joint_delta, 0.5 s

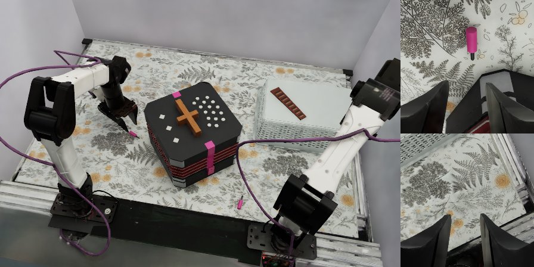R joints -30 73 94 -76 -1 0, 228 -432 299, 50 -28 -82, -49 -87 0, 28. L joints -7 100 72 -62 0 -68, 295 239 72, 2 -1 -100, 88 -47 2, 35. Camera -328 -114 988, 56 9 -82, 17 -98 1

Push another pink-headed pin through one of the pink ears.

R500500500500500500501 L505521526492476483501
